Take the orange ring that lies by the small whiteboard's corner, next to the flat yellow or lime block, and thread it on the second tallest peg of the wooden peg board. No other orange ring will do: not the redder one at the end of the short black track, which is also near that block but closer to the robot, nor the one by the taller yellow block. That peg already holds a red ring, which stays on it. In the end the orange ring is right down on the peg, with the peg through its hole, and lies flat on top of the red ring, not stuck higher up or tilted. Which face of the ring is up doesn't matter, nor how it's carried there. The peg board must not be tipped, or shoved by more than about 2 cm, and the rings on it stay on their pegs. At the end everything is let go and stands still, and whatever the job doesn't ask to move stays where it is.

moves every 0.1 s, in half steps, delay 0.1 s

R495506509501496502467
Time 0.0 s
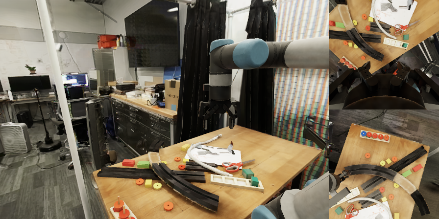C514 R552559399500600498600499496085

R488512520504494502467
R476530546508486504468
R465544564511480504484
R453564587512470505500
R445572596514466507500
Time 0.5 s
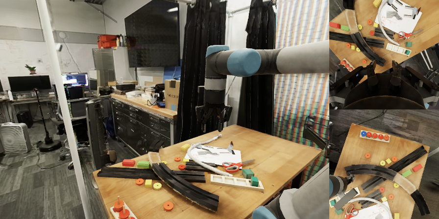C514 R548564408498600504600502506052

R441580604518462509500
R443582603521460509500
R443588600521458509500
R443590597521456509500
R443594594521456509500
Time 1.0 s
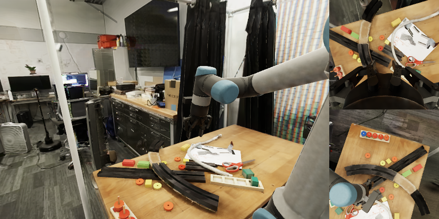C514 R535580433488598518593505536052

R447596592521456509500
R450602589518460509500
R451604585518462509500
R458606574514468507500
R462602566512472505500
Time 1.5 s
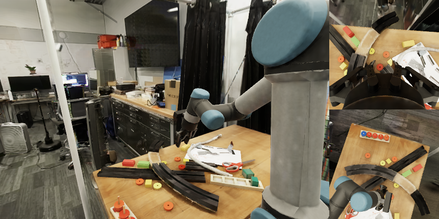C514 R522601454474592528576502565052

R471590550508482504500
R480576538505488503500
R490552522
R493538514
R498518504
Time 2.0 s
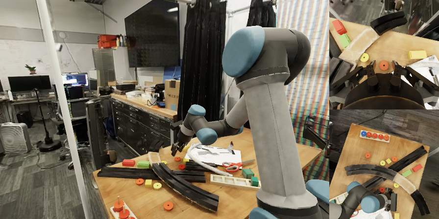C514 R517618464468590530568500573052

R500510500
hold
R500504497
R500504497
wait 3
R503510495
R508518491
R508524491
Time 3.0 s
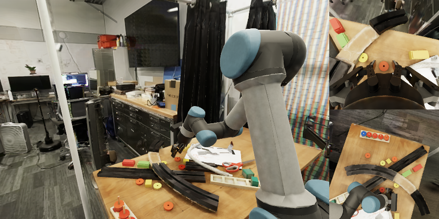C514 R517620464468590529568500573052

R505526493
R502520499
R502516499
R500508500
R500504500
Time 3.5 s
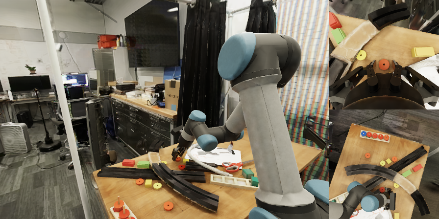C514 R518625463468590529568501573052

hold
hold
hold
R500500500500500500466
R500500500500500500466
R500498500500500500467
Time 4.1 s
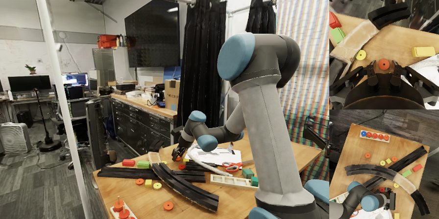C514 R518625463468590529568501573044

R500498500500500500482
R500498500500500500485
R500498500500500500485
R500498500500500500485
hold
R500490500
R499480498
R494456490
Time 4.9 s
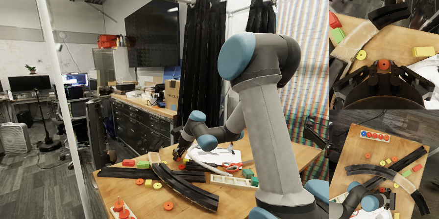C514 R518624463468590529568501573034

R489440481
R476424452
R466422429502502499490
R452428399502504499490
R447440388502506499490
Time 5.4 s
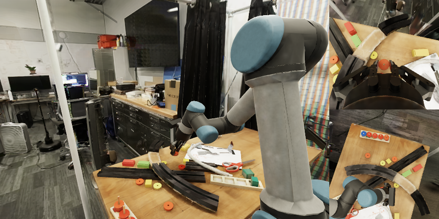C514 R513610454468590529568501573034

R441454374500506500490
R442464371500506500490
R439474368500506500490
R440480370500506500490
R441486367500506500490
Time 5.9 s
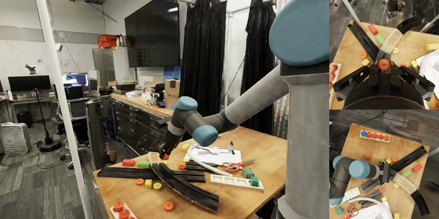C514 R499600426469590531572500570034

R442492369500508500490
R441498367502508499490
R441502367500506497490
R441506367499506498490
R439510368
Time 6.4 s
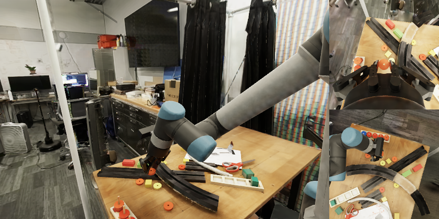C514 R485599395471590533575500566034

R442518379500504500490
R445522384502504499490
R456526407
R463526424
R477522454
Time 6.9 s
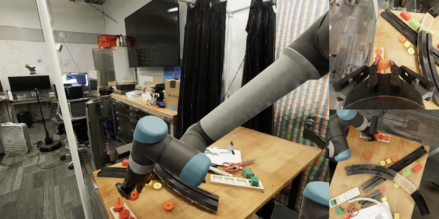C514 R473603370472590533577500564034

R483518470
R493508488
R496504495
hold
hold
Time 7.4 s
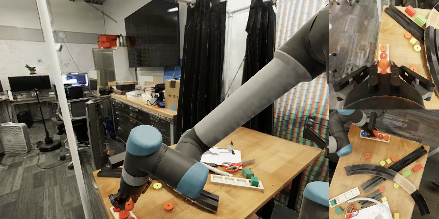C514 R471606364472590533577500564034

R492502509
R487504516
R478510526
R475514532
R475516529
R480516522
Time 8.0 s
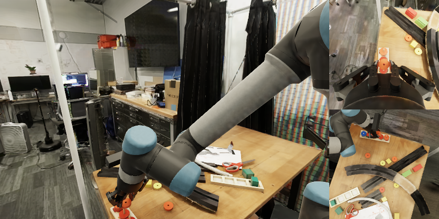C514 R467608369472590534577500564034

R487514513
R492512509
R497510503
R498508501
R498508501
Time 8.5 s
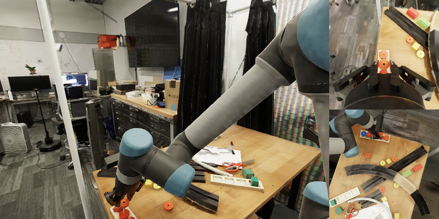C514 R465610371472590534577500564034

R500508500
R500510500
R502508499
R502510499
R502510499
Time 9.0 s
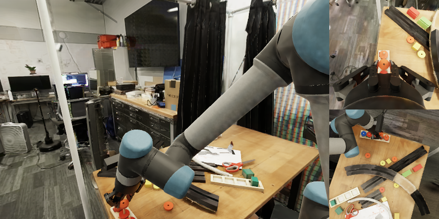C514 R465611372472590534577500564034

R502510499
R503506497
R503506497
R504504499
R502504499
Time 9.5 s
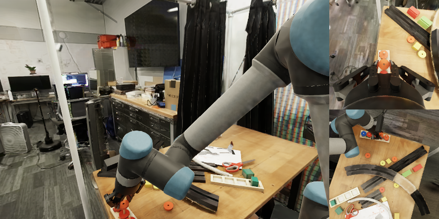C514 R465612372472590534577500564034

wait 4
R500506500
R501512502
R500520500
R500522500
R500524500
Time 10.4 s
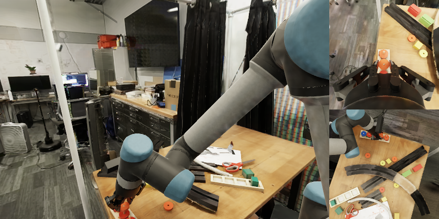C514 R465615372472590534577500564034

R501522502
R500518500
R500514500
R502508499
R503504500
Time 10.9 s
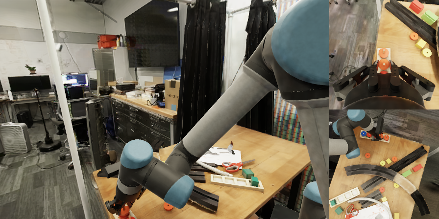C514 R465619371472590534577500564034

hold
hold
hold
R500500500500500500540
R500500500500500500540
R500498500500500500540
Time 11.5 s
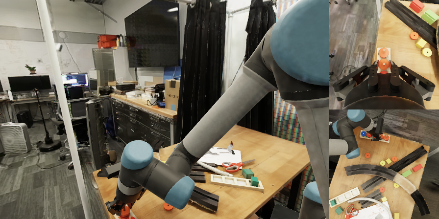C514 R465619371472590534577500564039

R498498501500500500540
R498488501500500500529
R498478501500500500517
R498448501501500502505
R498426501
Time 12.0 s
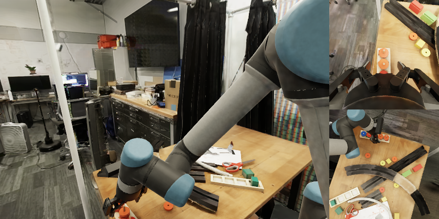C514 R465617371473590533577500564085

R498408501
R497408500
R496428501
R496450501
R497476503
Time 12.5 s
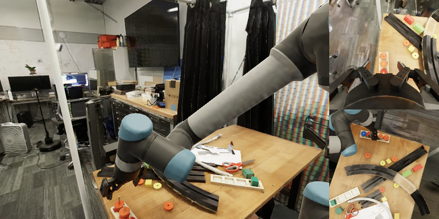C514 R465600371472590534577500564085

R498486501
R498494501
R498494501
R498496501
R498496501
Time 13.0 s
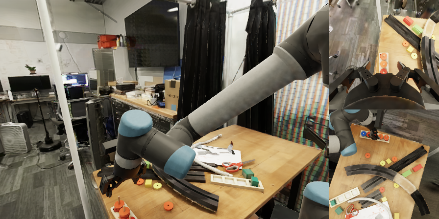C514 R465598371472590534577500564085

hold
hold
hold
hold
hold
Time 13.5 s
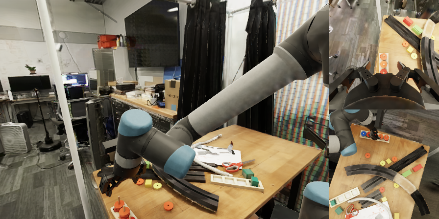C514 R465598371472590534577500564085

hold
hold
hold
hold
hold
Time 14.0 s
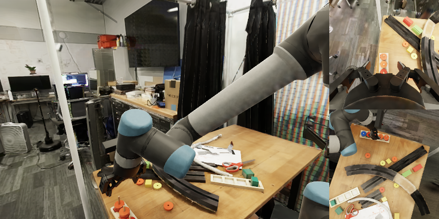C514 R465598372472590534577500564085

done
